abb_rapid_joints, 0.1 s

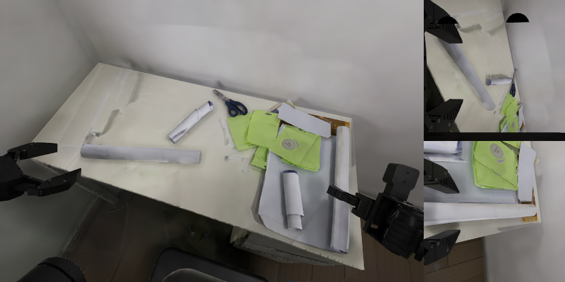R joints 37 -97 -16 -129 -120 14 -41, 443 -314 45, 54 7 -84, -2 -100 -10, 74. L joints 38 26 80 -146 26 66 -73, 267 447 191, 74 -32 -60, -38 -92 2, 108. Camera 143 28 701, 48 14 -87, 29 -96 0
T_ROB_R: MoveAbsJ [37.2,-97.2,-16.4,-129.3,-120.2,13.9,-40.5], vmax, fine, tool0;
T_ROB_R: g_MoveTo 74.1;
T_ROB_L: MoveAbsJ [37.7,25.7,80.0,-146.2,26.0,66.0,-73.1], vmax, fine, tool0;
T_ROB_L: g_MoveTo 107.8;

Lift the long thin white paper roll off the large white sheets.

T_ROB_R: MoveAbsJ [40.4,-100.9,-16.3,-128.0,-120.4,10.8,-38.6], vmax, fine, tool0;
T_ROB_R: g_MoveTo 34.4;
